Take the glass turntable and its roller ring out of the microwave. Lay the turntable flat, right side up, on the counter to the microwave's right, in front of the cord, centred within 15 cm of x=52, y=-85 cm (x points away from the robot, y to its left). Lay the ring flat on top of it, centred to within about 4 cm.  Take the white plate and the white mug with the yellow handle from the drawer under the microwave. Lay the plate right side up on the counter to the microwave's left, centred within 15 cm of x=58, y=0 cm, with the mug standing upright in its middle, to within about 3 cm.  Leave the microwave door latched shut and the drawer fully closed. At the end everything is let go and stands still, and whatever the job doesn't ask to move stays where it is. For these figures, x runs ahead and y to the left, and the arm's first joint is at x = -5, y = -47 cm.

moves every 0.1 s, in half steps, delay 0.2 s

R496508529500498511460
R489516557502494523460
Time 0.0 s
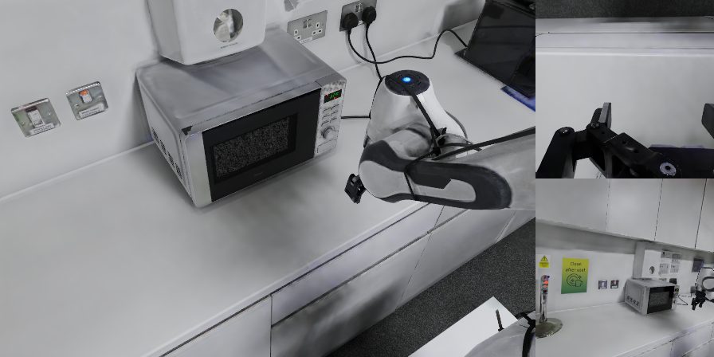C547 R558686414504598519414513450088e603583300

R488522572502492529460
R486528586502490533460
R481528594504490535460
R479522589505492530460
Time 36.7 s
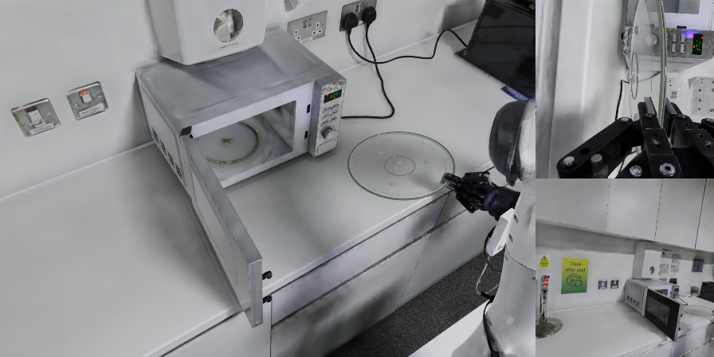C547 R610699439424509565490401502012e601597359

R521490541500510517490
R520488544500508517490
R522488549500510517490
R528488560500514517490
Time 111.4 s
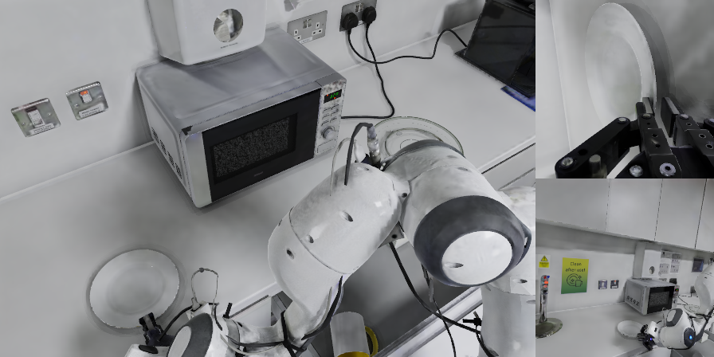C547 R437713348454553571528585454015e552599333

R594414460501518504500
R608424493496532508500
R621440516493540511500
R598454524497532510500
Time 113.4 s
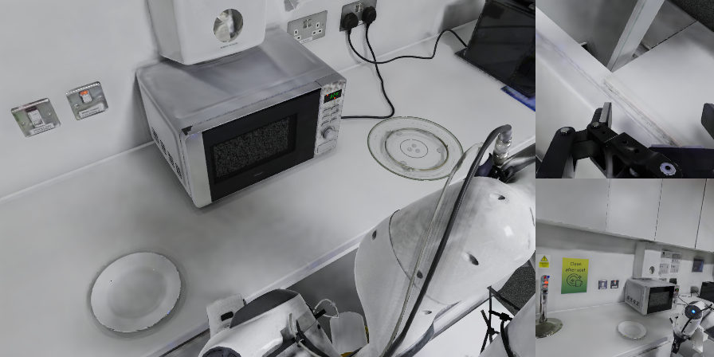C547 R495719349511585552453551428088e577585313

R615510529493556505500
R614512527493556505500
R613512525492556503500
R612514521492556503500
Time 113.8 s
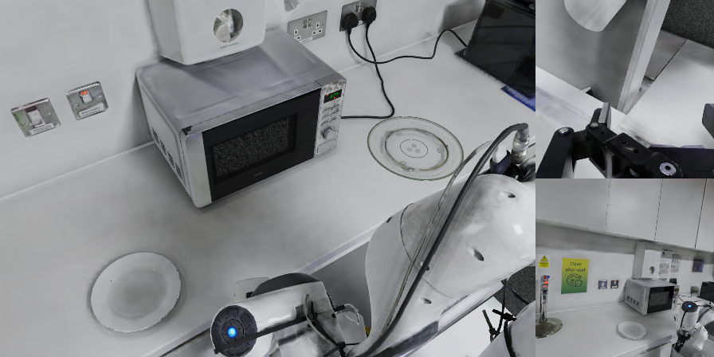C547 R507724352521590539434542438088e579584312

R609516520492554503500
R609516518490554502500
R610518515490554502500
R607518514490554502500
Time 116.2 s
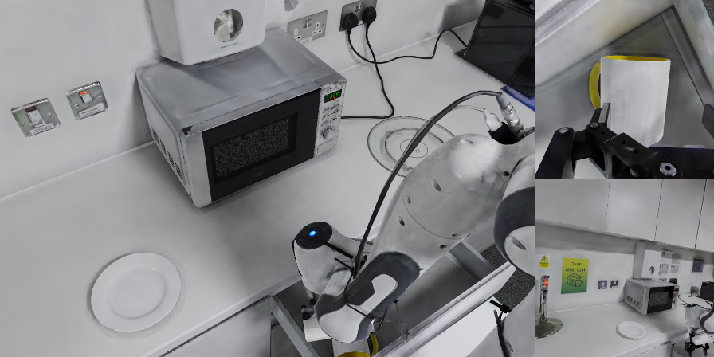C547 R541746359525597491403524494088e579586327

R530490494504502492500
R522488496504502494500
R514486497
R508488497
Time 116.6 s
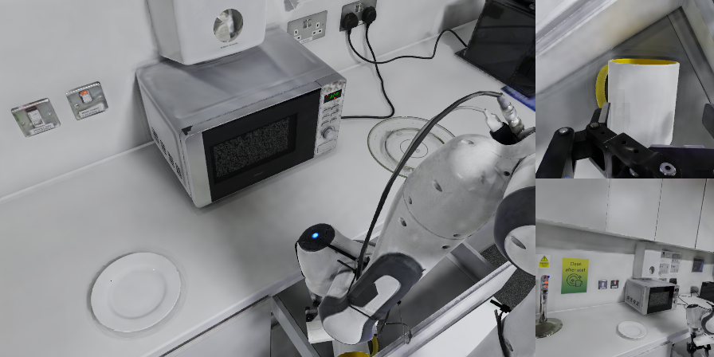C547 R544746358526596491404526496088e579586326

R504492499
R500496500
hold
hold
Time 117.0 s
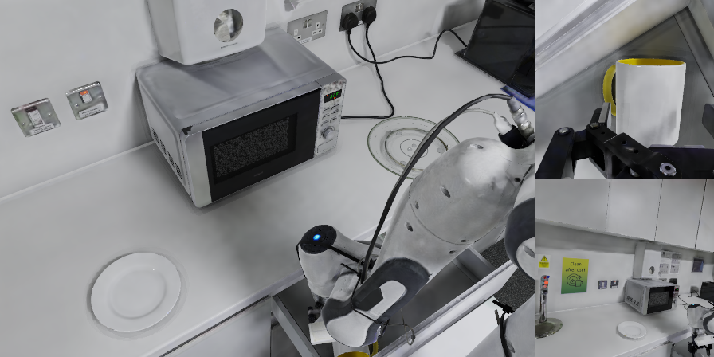C547 R545745358528596493404528497088e580585324

R497504499
R497504499
R497504499
R497504499
R497504499
R497504499
R497504499
R497502499
R496502499
R496500501
R494500502
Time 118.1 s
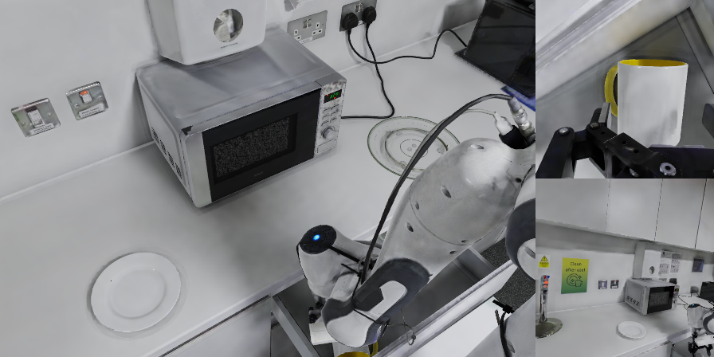C547 R545745358528596493404528497088e580585324

R494500502
R496500501
hold
hold
hold
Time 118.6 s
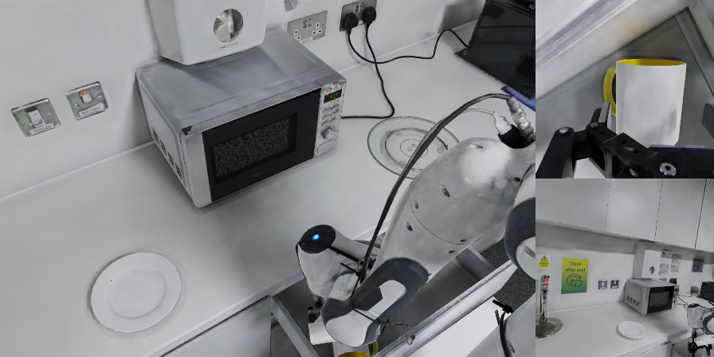C547 R545745358528596493404528497088e580586325

R502514499
R504528499
R508542499
R510554498498502501500
R512560498
R510558498
R506548500
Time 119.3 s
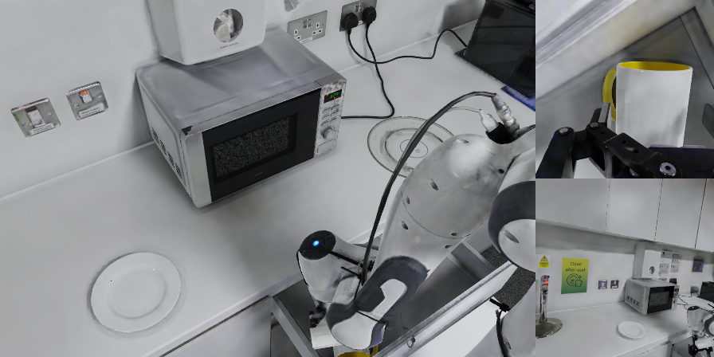C547 R547750357529595492404529495088e577587331

R504540499
R502534499
R500528500
R499526498
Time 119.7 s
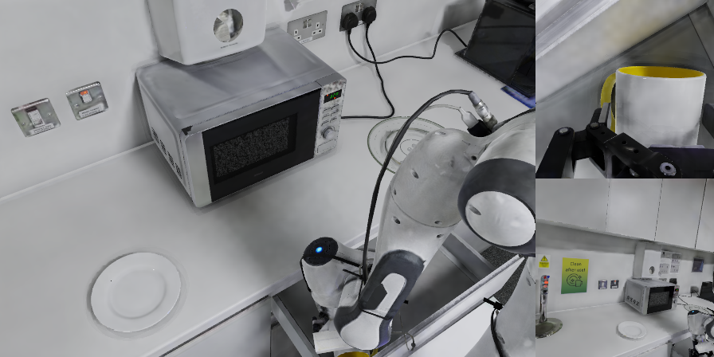C547 R549757357529595491404529496088e575591339

R499524498
R497520497
R497514497
R495508498
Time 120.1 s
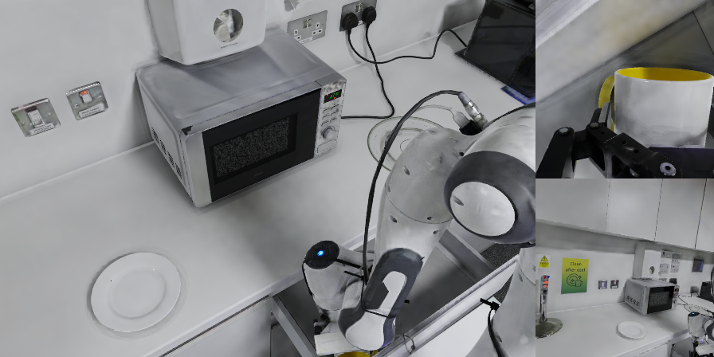C547 R549760357529595490404529496088e573592343

R496504499
R494500500
R494498500505502502472
R496496499503502503472
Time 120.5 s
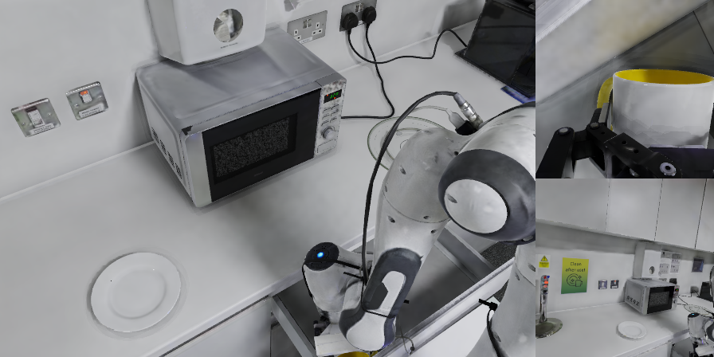C547 R549760357529595490404529496088e573593344

R498496501503500503475
R498496501503500501479
R498496501503500501479
R498496501503500501479
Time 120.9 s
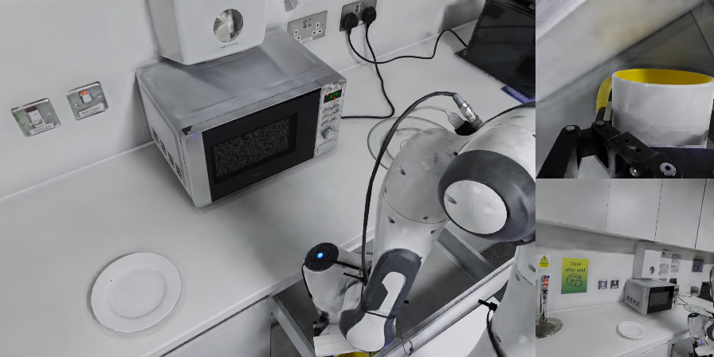C547 R549760357529595491404528496082e572593344

R498496501
R498496501
R498496501
R498496501
R498496501
R500496500
R502496499
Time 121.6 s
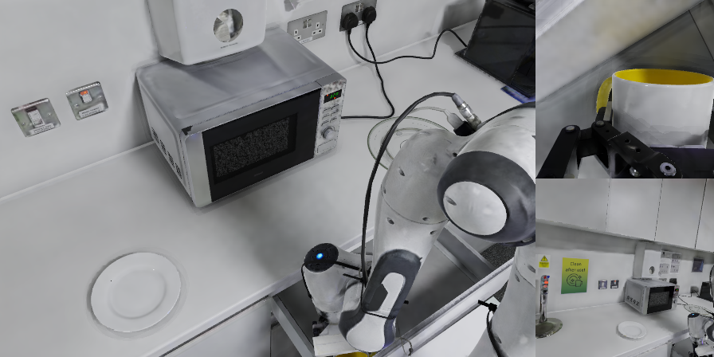C547 R548760357528595491404528497082e572593343

R504496501
R506496500
R506496500
R506496500
R504498501
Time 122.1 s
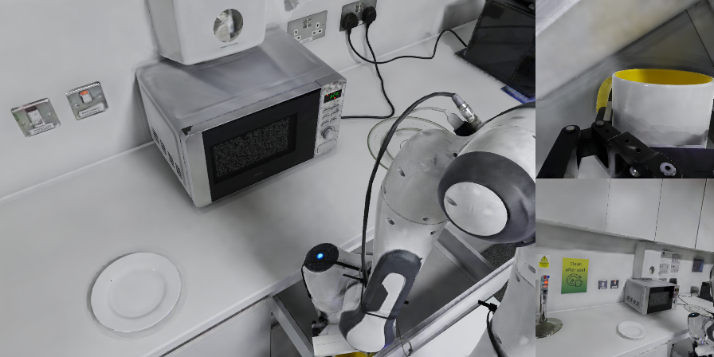C547 R548760357528596491404528497082e572593343

hold
hold
hold
hold
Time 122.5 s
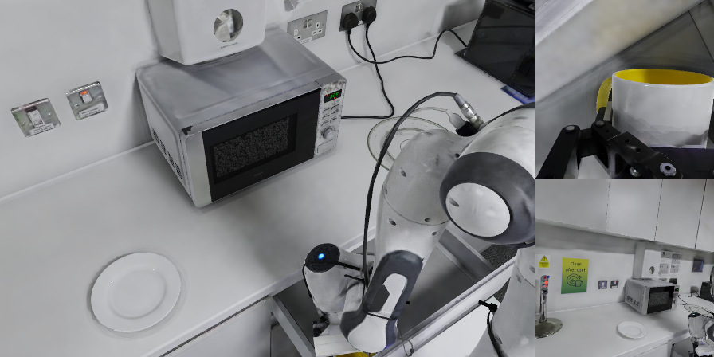C547 R549760357528596492404528497082e573592341

R496472508
R492442513
R484416514499490498490
R479398512498478494490
R474400505499464492490
R469408496498454490490
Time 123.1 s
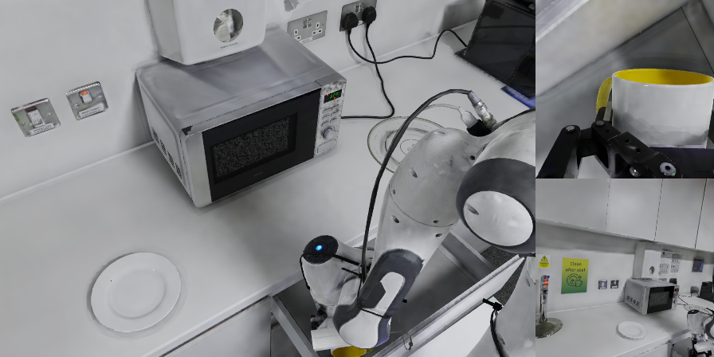C547 R546752359528596493404528494082e576589334

R463418492496448489490
R457424488495446485490
R450428484493446486490
R445430484492446484490
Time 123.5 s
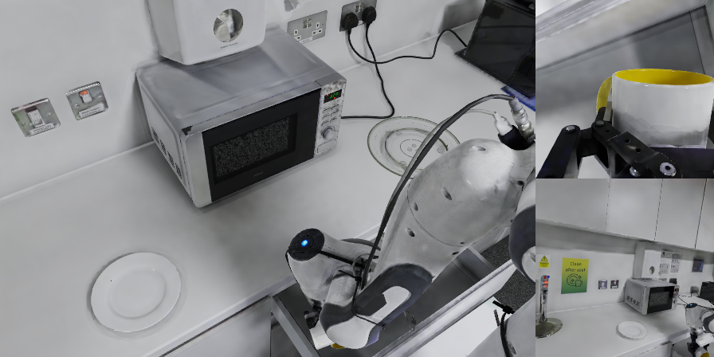C547 R542740360534594502410533472082e581585321

R441430483492446484490
R441430483492446484490
R438432482492446484490
R439432484493444481490
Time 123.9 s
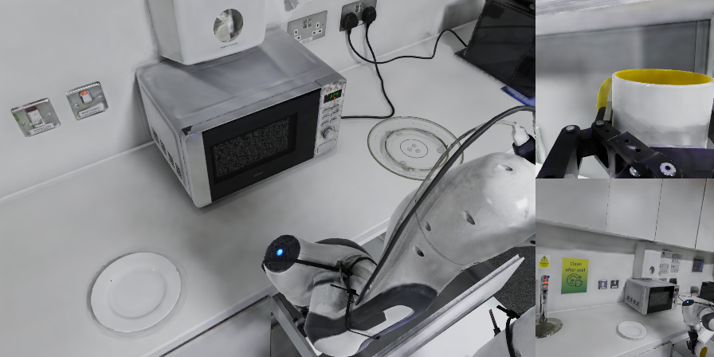C547 R535731358539591512423539449082e583584313

R437432485495444481490
R437432485495444481490
R434434483495444481490
R435434485497444480490
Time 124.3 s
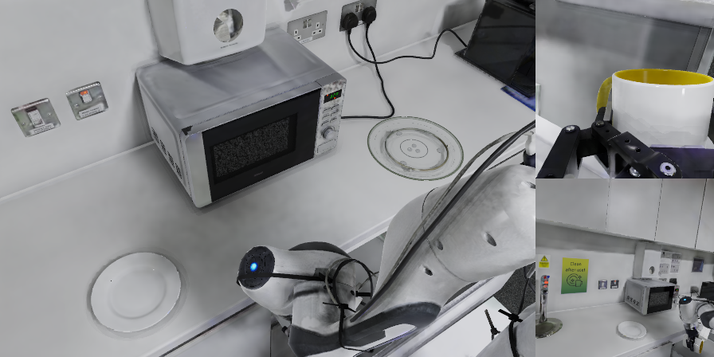C547 R528722356541588522443544431082e584584309

R433436486496444478490
R431438487498444477490
R429440487498444477490
R430444489498444477490
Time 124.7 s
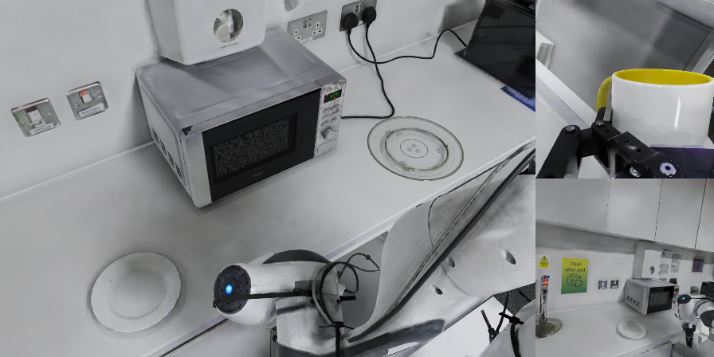C547 R520713355540584535468549419082e584584306

R429448492499446475490
R429450492499446475490
R427454492501448472490
R425460493501448472490
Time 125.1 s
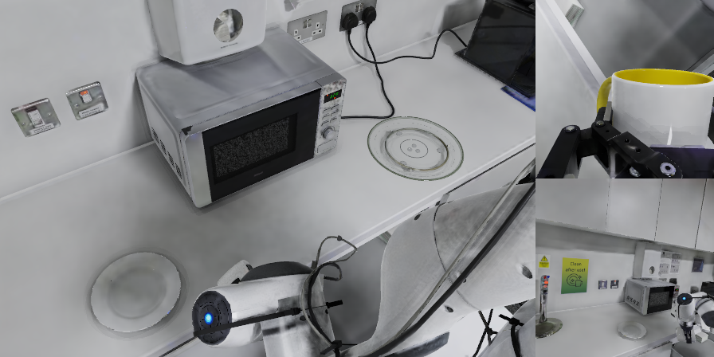C547 R511705355536579550495555416082e584584305

R422464496500448470490
R422468496502448470490
R421472499502450470490
R418474498504452469490
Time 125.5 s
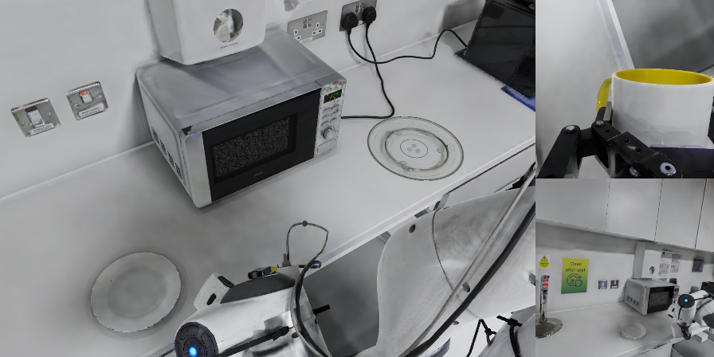C547 R502698356530572563524558422082e582584306

R416476498505452468490
R415478499505452468490
R413482500505452468490
R413482500507454468490
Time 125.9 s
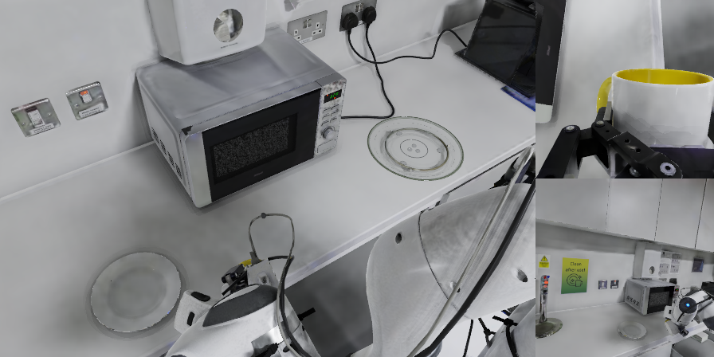C547 R493693358521564574549559436082e579585308

R411484500509456467490
R411488500512456468490
R407492502514456467490
R407494502514458467490
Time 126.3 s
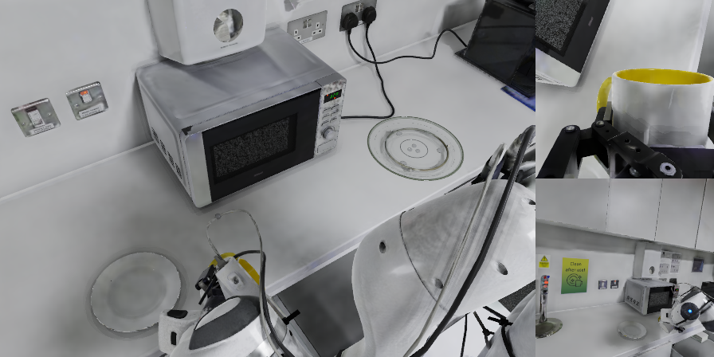C547 R482689360509554583570556456082e575586311

R406496504516458467490
R405498507516460469490
R403500510518460468490
R404504511520462467490
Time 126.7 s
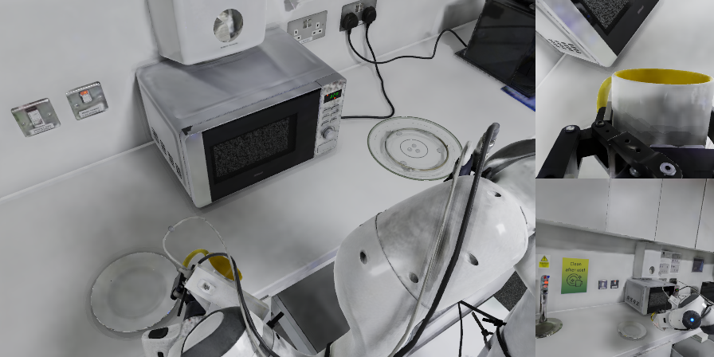C547 R470686361495544590584550480082e570587315

R404506516523464468490
R404510518523464468490
R403514520524466468490
R402516523527466469490
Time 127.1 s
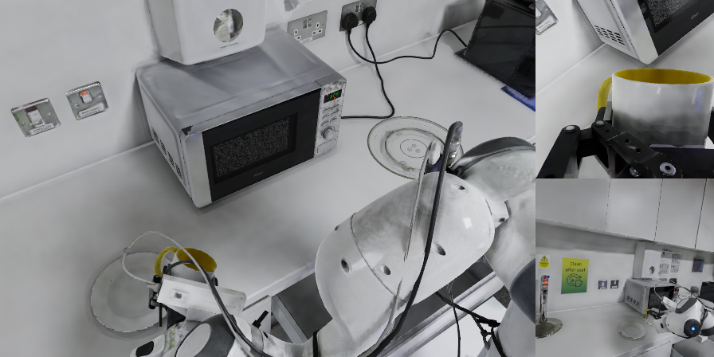C547 R458683364479532593591540507082e565590319

R400518524527468469490
R401520525530470470490
R399522526530470470490
R397526527532470471490
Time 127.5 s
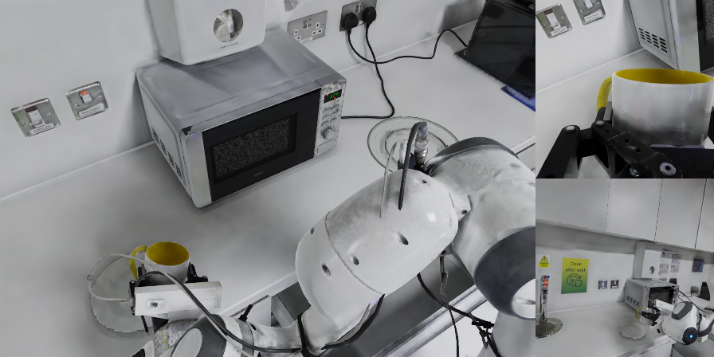C547 R445682367464520591592526531082e559593324

R396536529532472471490
R394544530533472473490
R419544523522482479490
R442562517512492485490
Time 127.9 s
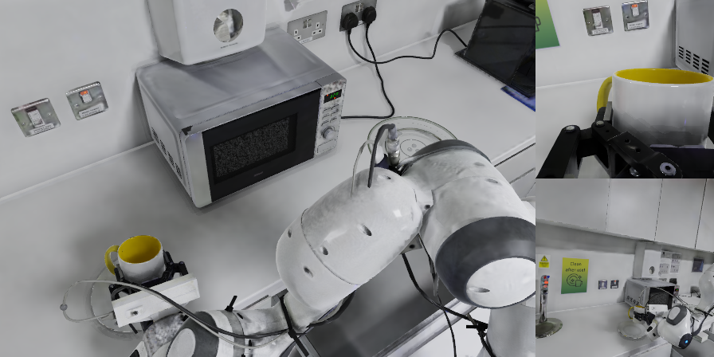C547 R432683370449507586586508550082e553598328

R461570510505498490490
R470570505503500490490
R476566504502502493490
R479562508501504496490
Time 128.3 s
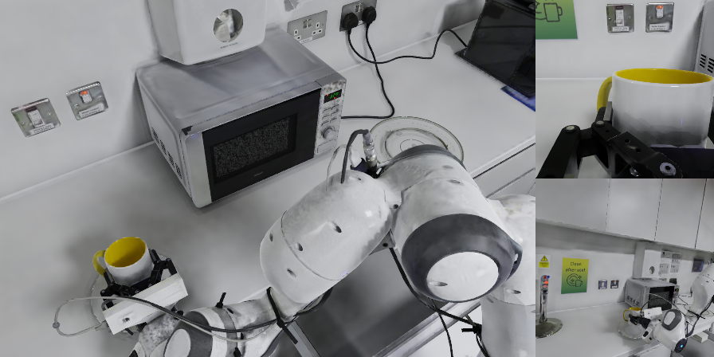C547 R427689372445505583583501555082e548602331

R482556509501504496490
R484550508499506496490
R486540507
R486538507
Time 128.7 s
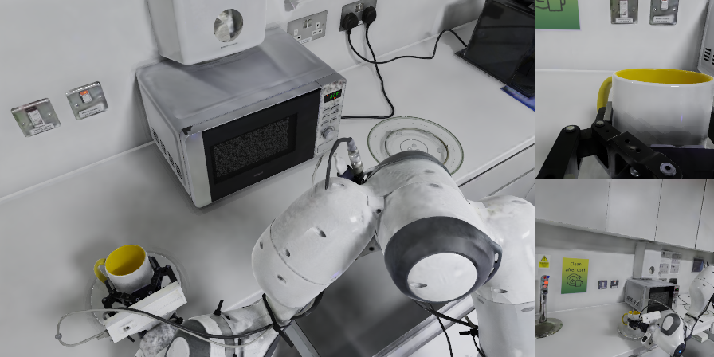C547 R426694372444505583583499556082e545605332

R486538509
R488542509
R488546509
R488540509
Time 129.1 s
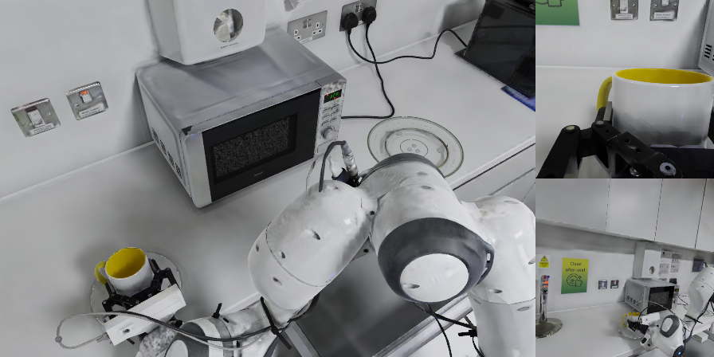C547 R426696372445505583583499555082e544607333

R488536509
R488530509
R488526509
R488524507
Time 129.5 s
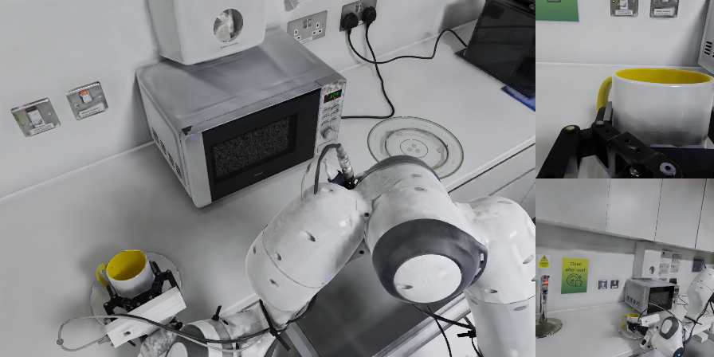C547 R426698372445505583583498555082e542608333

R489524506
R491524505
R493520505
R497518503
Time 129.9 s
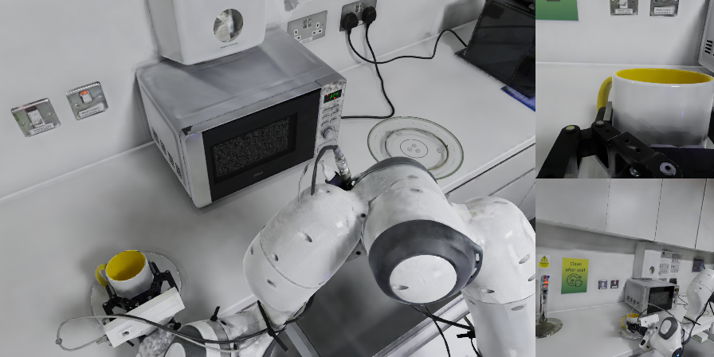C547 R425699372446505584584499554082e541609334

R501518502
R504518501
R504518501
R506518500
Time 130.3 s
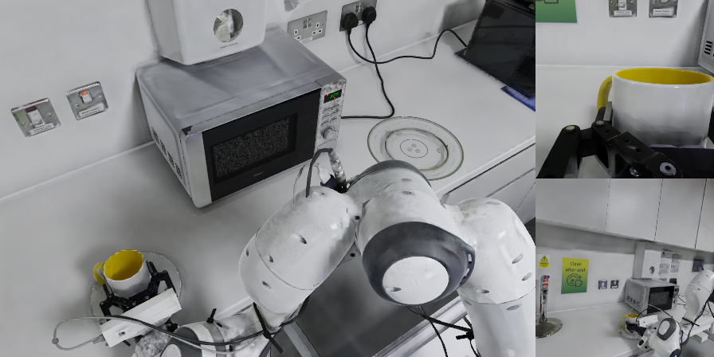C547 R424699373446504584584499554082e540610334

R502510499499500496514
R497504499499500496507
R503498486497500497507
R511488472
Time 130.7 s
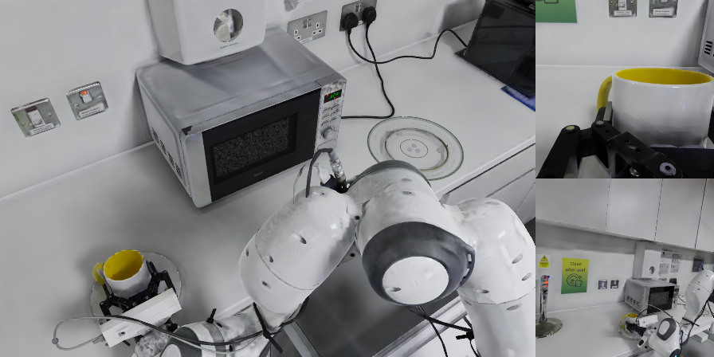C547 R424700373447504584584499554087e540610334

R525472451
R542458434
R543456442
R561446440501500496500
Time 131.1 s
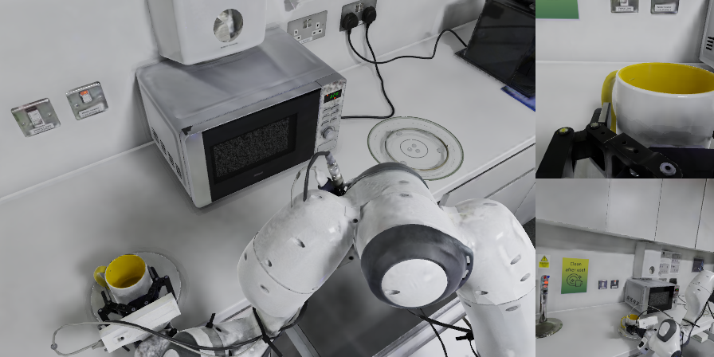C547 R424701368447506584584500554088e540610332

R576444440499502492500
R577446449501504491500
R592458456498506484500
R606474464494508477500
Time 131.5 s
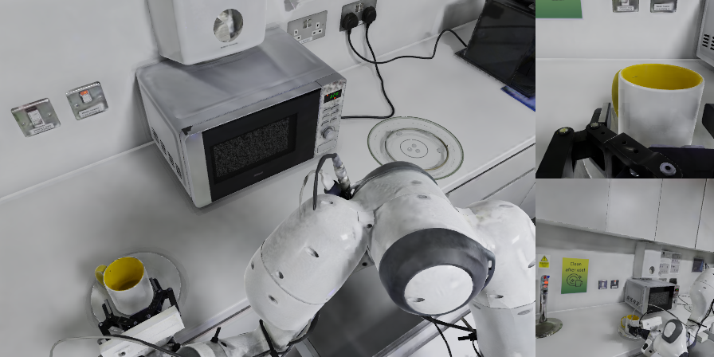C547 R429697360447509585585500553088e544605328

R611484470490510474500
R614490474487510471460
R616492475487510469460
R621496475486510467460
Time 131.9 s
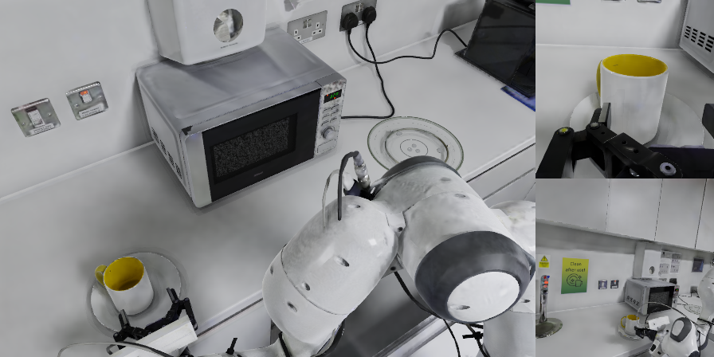C547 R441697354454519587588494548085e550599324

R596490482491506476460
R596492482491504476460
R601498480489506474460
R613502476487510471460
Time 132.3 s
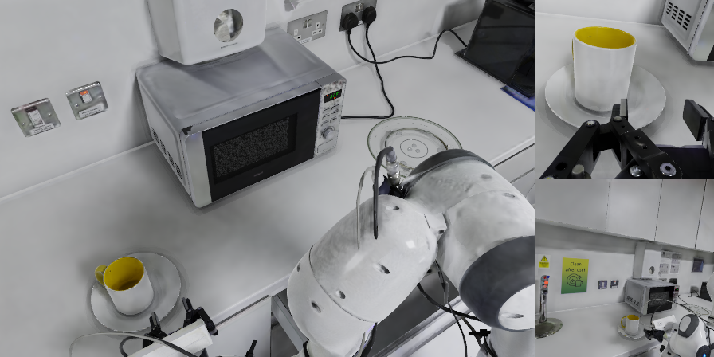C547 R452699350462531587589487544049e557594320

R594494483492506477461
R596494482492506477470
R604500481489508476479
R613506478486510473488
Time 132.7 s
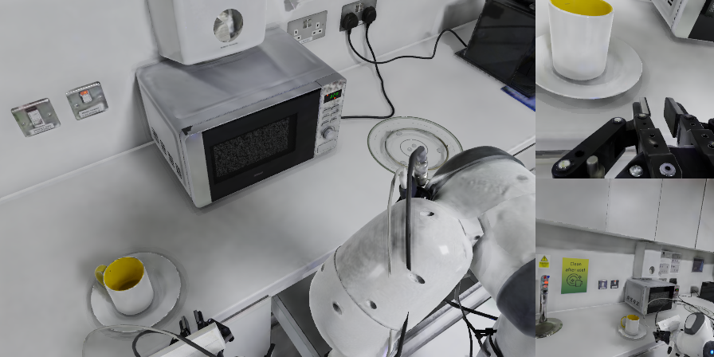C547 R463702346470542586589480540013e563590316

R595498485490506478500
R597498486492506477500
R603502486489506476500
R615508482488508472500
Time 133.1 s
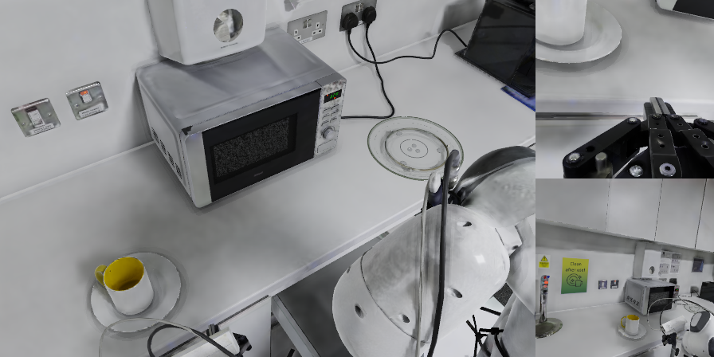C547 R474705342480551584589473537000e569588312

R594500489492506477500
R597500490492506477500
R600504489489508476500
R611510483487508475500
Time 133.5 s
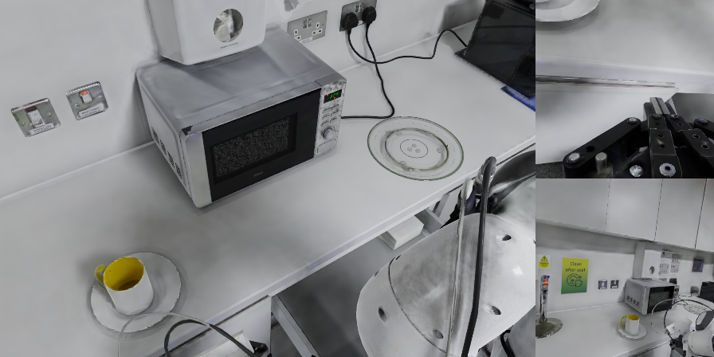C547 R486708338491559580587466535000e575586308

R592504490491504480500
R593504487491504480500
R602506487490506478500
R611510483487508475500
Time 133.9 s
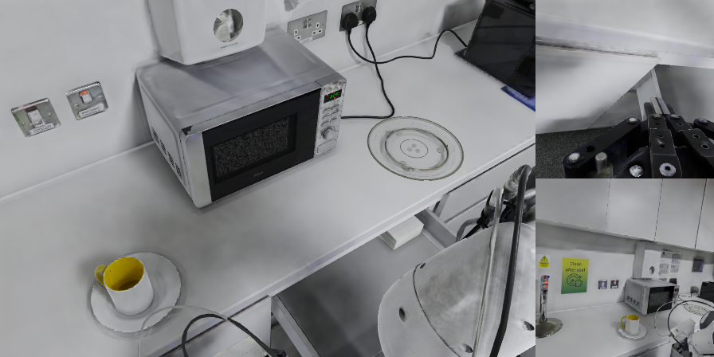C547 R497711334502567575585460534000e580585305

R590506491491504482500
R593506492489504483500
R599510492488506479500
R609512490485508476500
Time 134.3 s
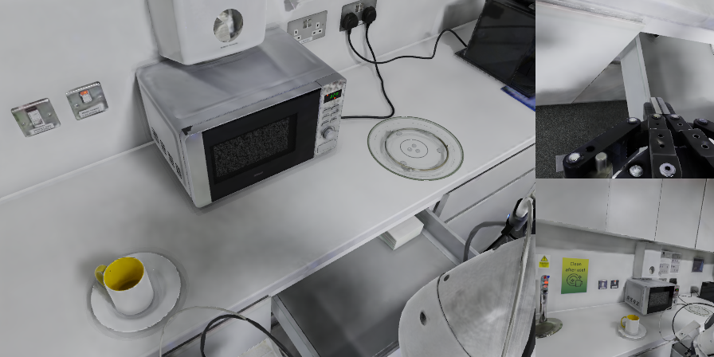C547 R508714330512571569582453534000e584584302

R589506498489506481500
R591506499489506481500
R599508496486508479500
R612510491485508476500
